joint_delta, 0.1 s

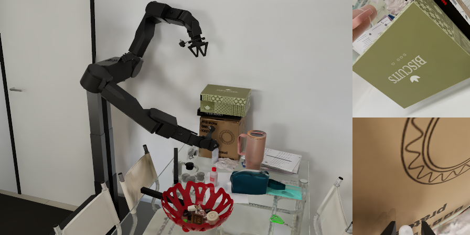R joints -55 -5 89 -26 -58 21 -7, 584 141 111, 46 79 -41, 86 -51 -1, 18. L joints -25 -162 34 83 14 -65 36, 456 197 634, 29 -1 -96, -64 74 -20, 99. Camera 975 -1678 961, -31 89 -34, 94 33 0

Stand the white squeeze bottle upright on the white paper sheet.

R495525492436494466530491
